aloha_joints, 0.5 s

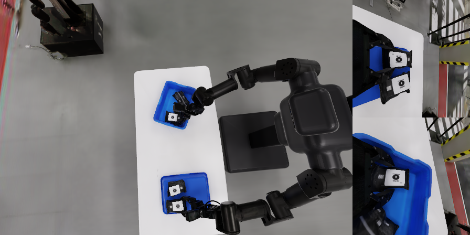R joints -23 -21 27 -77 -62 38 -35, 551 -190 16, 57 1 -82, -13 -99 -10, 81. L joints -15 27 3 -95 27 65 -1, 551 380 106, 64 1 -77, 1 -100 0, 66. Camera 559 103 1282, -2 -23 -97, -100 8 0
[-0.266, 0.468, 0.054, -1.661, 0.470, 1.143, -0.026, 0.63, -0.407, -0.360, 0.475, -1.336, -1.076, 0.669, -0.612, 0.78]

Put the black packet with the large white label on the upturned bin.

[-0.266, 0.468, 0.054, -1.661, 0.473, 1.143, -0.025, 0.24, -0.396, -0.381, 0.471, -1.349, -1.084, 0.668, -0.604, 0.77]
